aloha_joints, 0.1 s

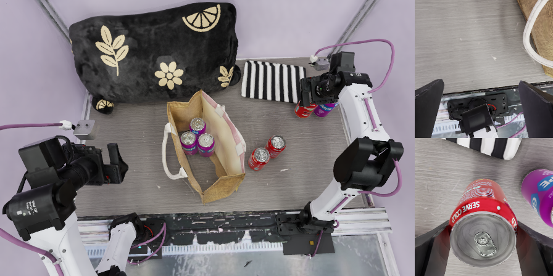R joints -10 110 97 -52 -8 -15, 435 -368 133, 44 6 -89, 11 -99 -1, 66. L joints 15 56 87 -85 18 13, 170 307 298, 62 -15 -77, -9 -99 12, 85. Camera -1 36 910, 37 0 -93, -4 -100 -2
[0.256, 0.976, 1.513, -1.480, 0.309, 0.219, 1.00, -0.180, 1.922, 1.701, -0.901, -0.137, -0.256, 0.77]

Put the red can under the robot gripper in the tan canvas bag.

[0.256, 0.976, 1.513, -1.480, 0.309, 0.219, 1.00, -0.067, 1.805, 1.939, -1.210, -0.113, -0.181, 0.58]
